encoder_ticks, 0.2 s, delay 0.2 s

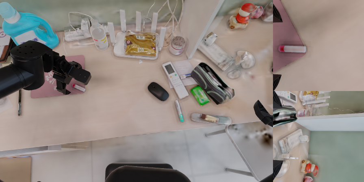R joints 8 -11 -57 -138 -3 55 76, 368 -451 214, 91 33 -26, 34 -94 -1, 94. L joints 56 130 36 -99 22 11 -57, 468 307 55, 0 0 -100, -92 40 0, 94. Camera 167 11 849, 32 1 -95, 1 -100 -1
2136,1921,1394,474,2019,2671,2917,94,2687,3529,2458,918,2296,2170,1399,94

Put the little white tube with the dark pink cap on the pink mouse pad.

2136,1921,1394,474,2019,2671,2917,94,2682,3523,2453,912,2293,2172,1399,94
